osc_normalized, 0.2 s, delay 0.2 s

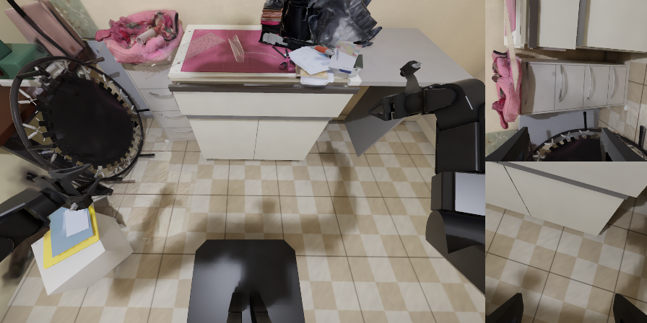R 629 -426 110, 60 16 -79, 28 -96 2, 60. L 425 461 50, 88 -27 -39, -42 -5 -91, 48. Base. Camera 218 24 483, 50 -1 -87, 0 -100 1

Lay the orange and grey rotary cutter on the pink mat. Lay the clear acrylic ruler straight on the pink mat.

[0.008, -0.041, 0.034, 0.007, 0.006, -0.009, -0.20, -0.030, 0.043, 0.015, 0.055, -0.016, -0.039, 0.12, 0.000, 0.000, 0.000]
